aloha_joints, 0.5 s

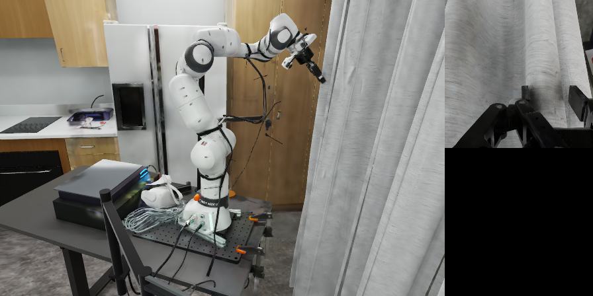R joints -3 -31 51 -110 0 124 39, 354 466 583, 63 13 -77, -21 98 0, 48. Camera 349 -938 769, -30 88 -37, 95 32 0
[-0.059, -0.541, 0.894, -1.923, -0.007, 2.164, 0.683, 0.55]

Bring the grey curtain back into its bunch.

[0.021, -0.604, 0.676, -2.084, 0.048, 2.256, 0.506, 0.43]
